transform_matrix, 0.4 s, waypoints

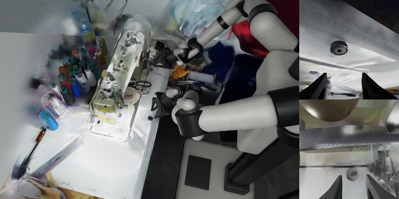R 444 -335 58, 78 1 -62, 1 -100 -1, 27. L 388 -36 60, 46 29 -84, -54 84 0, 39. Camera 304 493 1005, 11 -53 -84, -98 -21 0
right matrix: 0.624 0.005 0.781 0.444 -0.003 -1.000 0.009 -0.335 0.781 -0.007 -0.624 0.058; gripper: 0.027
left matrix: -0.709 -0.536 0.459 0.388 -0.449 0.844 0.292 -0.036 -0.544 0.001 -0.839 0.060; gripper: 0.039

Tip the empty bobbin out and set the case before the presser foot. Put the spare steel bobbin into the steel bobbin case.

right matrix: 0.595 -0.059 0.801 0.455 -0.032 -0.998 -0.050 -0.332 0.803 0.005 -0.596 0.040; gripper: 0.028
left matrix: -0.721 -0.490 0.490 0.397 -0.405 0.872 0.276 -0.047 -0.563 0.000 -0.827 0.043
